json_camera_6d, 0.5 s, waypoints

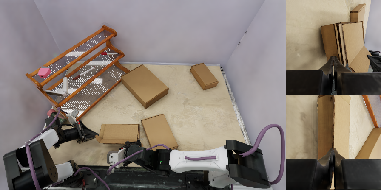R -75 228 748, -70 -10 71, -1 -99 -14, 1. L -241 203 826, 76 -13 64, 50 -52 -70, 0. Camera 856, 0 -56 -83
{"right": {"position": [-0.075, 0.228, 0.748], "rotation": [-0.714, 0.102, -0.693, -0.006, -0.990, -0.139], "gripper": 0.001}, "left": {"position": [-0.241, 0.203, 0.826], "rotation": [-0.424, -0.845, 0.326, 0.499, -0.518, -0.695], "gripper": 0.000}}

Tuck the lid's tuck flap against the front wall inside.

{"right": {"position": [-0.080, 0.216, 0.733], "rotation": [-0.684, 0.105, -0.722, -0.005, -0.990, -0.139], "gripper": 0.000}, "left": {"position": [-0.226, 0.203, 0.823], "rotation": [-0.417, -0.854, 0.311, 0.475, -0.496, -0.726], "gripper": 0.000}}
